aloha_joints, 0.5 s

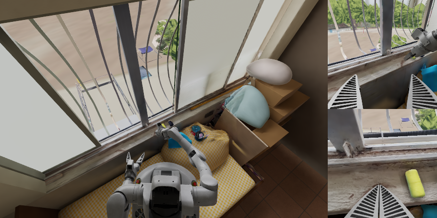R joints -5 -9 -50 -80 69 -61 -37, 645 106 407, 54 31 -79, 49 -87 0, 0. L joints 128 -4 -7 -163 -6 18 -5, 336 258 536, 92 1 -38, 1 -100 1, 119. Camera -104 -6 1675, 64 3 -77, 4 -100 -1
[2.233, -0.061, -0.131, -2.848, -0.098, 0.309, -0.085, 0.99, -0.091, -0.164, -0.870, -1.396, 1.200, -1.058, -0.653, 0.00]

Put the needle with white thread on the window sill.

[2.233, -0.061, -0.131, -2.848, -0.098, 0.309, -0.085, 0.99, -0.099, -0.166, -0.885, -1.393, 1.182, -1.032, -0.645, 0.17]
